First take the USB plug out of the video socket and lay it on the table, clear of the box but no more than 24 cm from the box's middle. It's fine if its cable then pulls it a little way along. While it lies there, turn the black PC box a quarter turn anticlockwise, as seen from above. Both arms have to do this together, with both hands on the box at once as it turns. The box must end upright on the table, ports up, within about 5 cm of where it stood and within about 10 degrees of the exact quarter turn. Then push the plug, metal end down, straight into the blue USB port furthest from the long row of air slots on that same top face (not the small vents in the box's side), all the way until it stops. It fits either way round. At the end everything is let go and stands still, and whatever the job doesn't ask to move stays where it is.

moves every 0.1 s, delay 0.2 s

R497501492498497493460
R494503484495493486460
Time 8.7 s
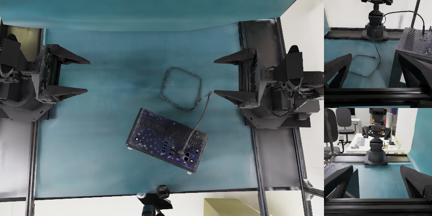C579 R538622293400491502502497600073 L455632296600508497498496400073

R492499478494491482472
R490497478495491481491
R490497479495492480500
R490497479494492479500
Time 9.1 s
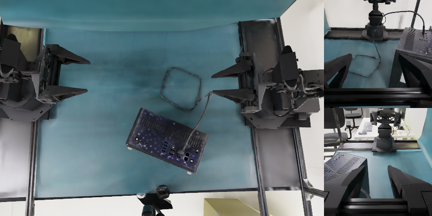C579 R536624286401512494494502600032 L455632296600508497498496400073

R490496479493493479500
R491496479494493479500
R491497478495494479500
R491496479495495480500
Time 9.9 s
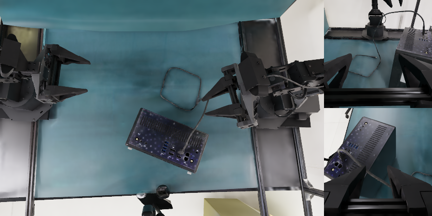C579 R530627271426563476485520597032 L455632297600508497498496400073

R492495479497498479500
R492494478497498479500
R492494478498498479500
R493494478498499480500
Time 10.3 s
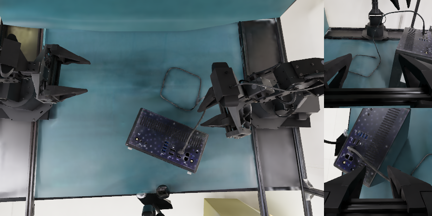C579 R527628265445579472488526596032 L455632297600508497498496400073

R493494478498500480500
R493492477498500480500
R492492476499500479500
R493492475500500480500
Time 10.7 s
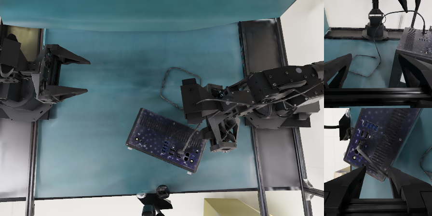C579 R524630257470591471496529596032 L455632297600508497498496400073

R492493473501500480500
R492492471501501480500
R489494471502502480500
R486495471503503481500
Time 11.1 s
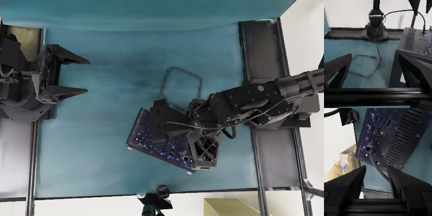C579 R520632247497596474506527596032 L455632297600508497498496400073

R483500483504506483500
R482503496504508484500
R488498503502507491500
R494498509503507492500
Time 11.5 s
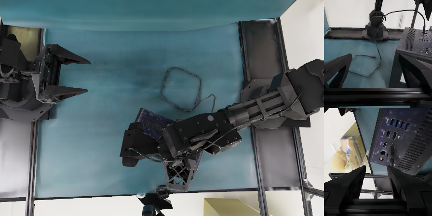C579 R514637239521596479518517597032 L455632297600508497498496400073

R498499511503507492500
R500500512503507492500
R502498510502506493500
R503495509502505495500
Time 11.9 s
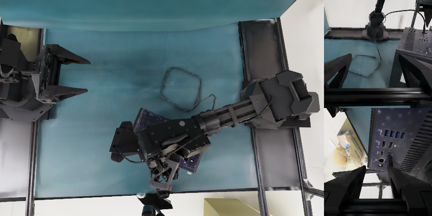C579 R511642241532593482527509596032 L455632297600508497498496400073

R504494508502504496500
R504494506501503498500
R504493507501504498500
R505495508501504497500
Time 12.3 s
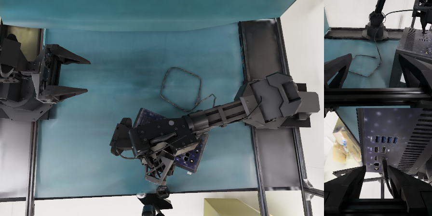C579 R512645243539590483532503595032 L455632297600508497498496400073

R505495508501503497500
R504493506
R504491504
R503489504
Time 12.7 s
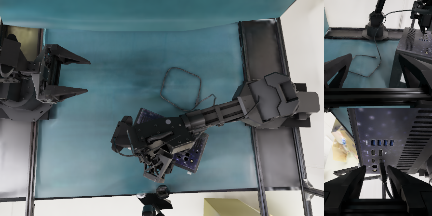C579 R512647244542589484535501594032 L455632297600508497498496400073

R503489504
R503489504
R502489504
R502490503
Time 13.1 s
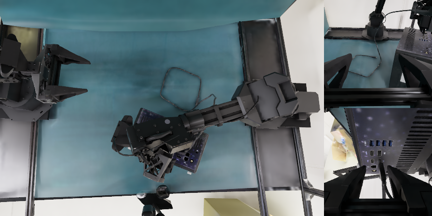C579 R513646244543589484535500594032 L455632297600508497498496400073

R502492501
R501495500
R501498500
hold
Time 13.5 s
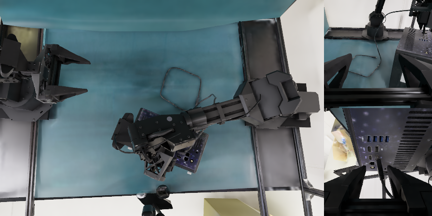C579 R513644245542589483536501593032 L455632297600508497498496400073

hold
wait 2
R503504499499501496500
R505506500498501494500
R506507500497501493500
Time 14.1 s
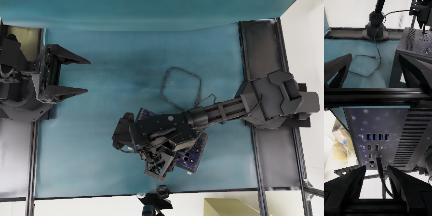C579 R513644245542589483536501593032 L455632297600508497498496400073

R504506501498501495500
R504505501498501495500
R505506500498501494500
R506506500498501493500
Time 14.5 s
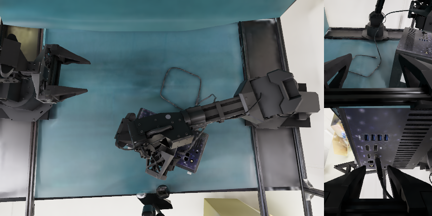C579 R515646245548586480537501593032 L455632297600508497498496400073

R505506500498501493500
R503505500499501496500
R501505501
R500504500
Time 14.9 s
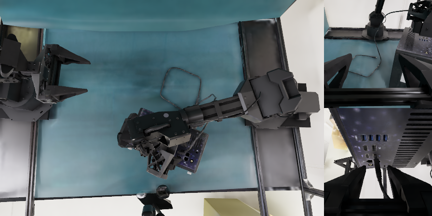C579 R517647245553582478537501593032 L455632297600508497498496400073

R500502500
R500502501
hold
R499502501
hold
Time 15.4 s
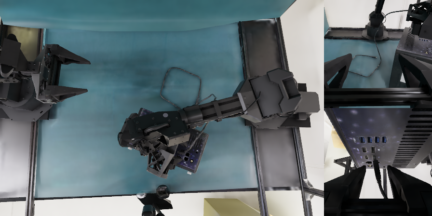C579 R517648245553582478538501593032 L455632297600508497498496400073

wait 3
R500501499500500499468
R500501500500500499468
R499500499500500500482
R499500500500499500493
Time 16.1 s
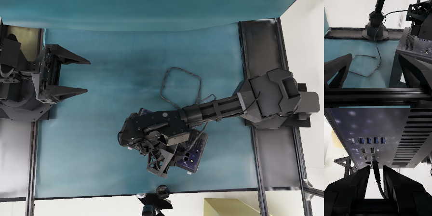C579 R517648245554581477538501593008 L455632297600508497498496400073

R500500501500500500494
R500501501500500500494
hold
hold
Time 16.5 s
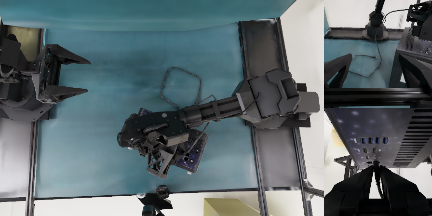C579 R517648244554581477538501593008 L455632297600508497498496400073

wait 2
R500493500503500506494
R500485499505500511494
R504480498499501516494
R507476498492502519494
R513479497488501521494
R517484497487501520494
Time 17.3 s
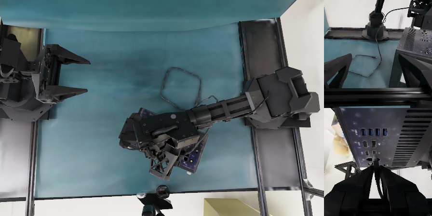C579 R518643245538589475538510592007 L455632297600508497498496400073

R520491497488501520494
R523496497488500520494
R522498498488499520494
R522500498489499520494
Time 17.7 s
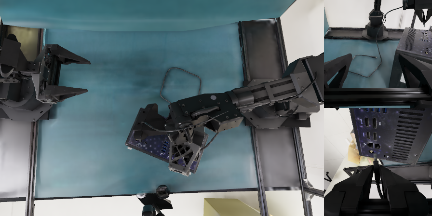C579 R524639245518591463535529589007 L455632297600508497498496400073

R520501498490499520494
R519501497491499521494
R517503497492499521494
R516503497492499521494
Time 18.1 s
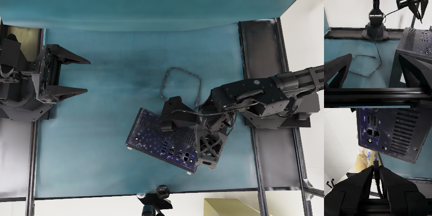C579 R533638247493587452522549585007 L455632297600508497498496400073

R516504498493498521494
R516504498493498520494
R515506498494498520494
R513507498494499520494
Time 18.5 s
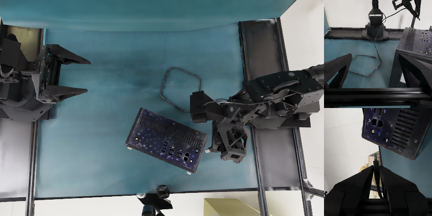C579 R541638248471578445505559581007 L455632297600508497498496400073

R513509497495498521494
R513512498495498520494
R512514497496498520494
R513515496496498520494
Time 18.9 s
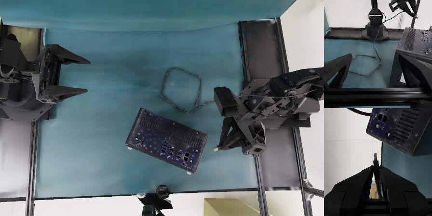C579 R546639249454566440489562578007 L455632297600508497498496400073

R511517496497498520494
R511520496498499519494
R509524497500499519494
R509526497501499519494
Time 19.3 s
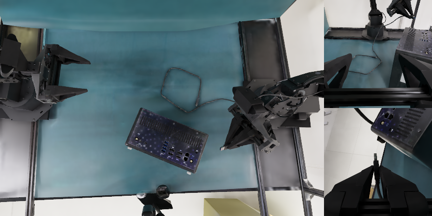C579 R551644249439549437469558575007 L455632297600508497498496400073

R506531498505500515494
R505534499509502512494
R504539498514503507494
R503541500516505500494
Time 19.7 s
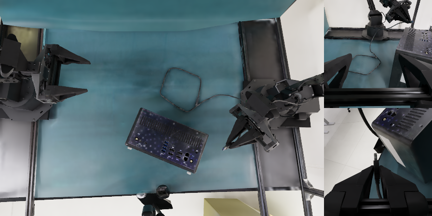C579 R555652249429536439454542578007 L455632297600508497498496400073

R501534498512503500494
R500535499514505498494
R500536499519506496494
R502538498519509491494
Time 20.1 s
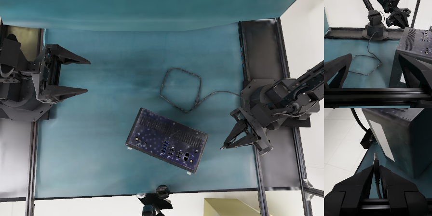C579 R555661249424541449459530586007 L455632297600508497498496400073

R502536499516513488494
R500528499513516488494
R500525498512517489494
R501523498511519492494
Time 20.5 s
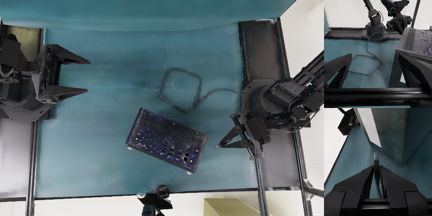C579 R555674250424559472477515596007 L455632297600508497498496400073

R501522498510520494494
R501520498508520497494
R501518497507520499494
R501517497507520502494
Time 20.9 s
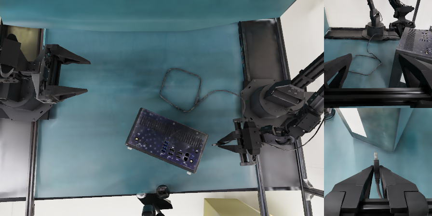C579 R555681250425566497503507600007 L455632297600508497498496400073

R501516498507521504494
R502522498506515504494
R502525497504508503494
R502525498503504501494
